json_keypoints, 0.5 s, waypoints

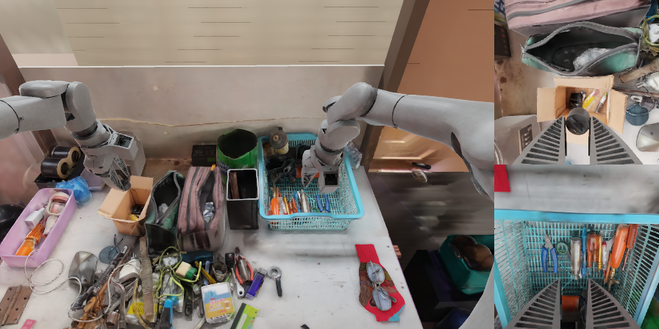R 662 -217 169, 34 0 -94, 0 100 0, 34. L 641 354 206, 21 -3 -98, -97 13 -21, 32. Camera -16 -8 883, 73 -1 -68, -1 -100 0
{"right": {"points": [620.8, -217.2, 281.6, 661.6, -244.4, 168.7, 661.5, -190.2, 168.7]}, "left": {"points": [615.9, 357.6, 322.8, 615.8, 357.8, 200.0, 666.5, 351.1, 211.1]}}

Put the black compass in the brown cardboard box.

{"right": {"points": [620.8, -217.4, 281.5, 661.6, -245.5, 168.7, 661.5, -189.4, 168.6]}, "left": {"points": [623.8, 372.0, 296.2, 631.6, 371.2, 175.0, 668.7, 365.9, 183.5]}}
